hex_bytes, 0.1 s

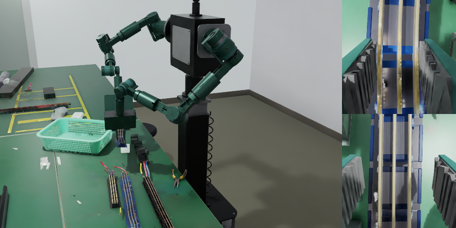R -273 707 1758, 5 91 -42, -99 -1 -13, 46. L -256 725 1656, -8 91 41, 98 0 19, 28. Base. Camera 907, 0 34 94, 100 0 0

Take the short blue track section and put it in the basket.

8007FC8178008008006DF800800800800800800CC9800800800
